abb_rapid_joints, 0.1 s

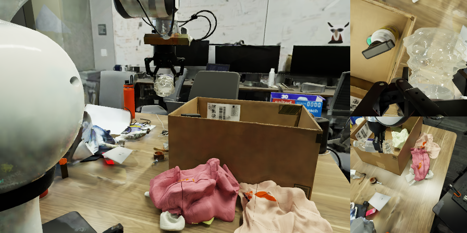R joints 22 21 12 -95 -4 119 -10, 573 360 357, 4 5 -100, -69 72 1, 64. Camera 8 -257 469, 68 68 -27, 71 -71 0
MoveAbsJ [21.7,21.0,11.7,-94.8,-4.3,119.1,-9.8], vmax, fine, tool0;
g_MoveTo 64.1;

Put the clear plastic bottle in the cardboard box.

MoveAbsJ [17.5,26.5,8.5,-86.7,-2.8,117.2,-10.2], vmax, fine, tool0;
g_MoveTo 24.7;
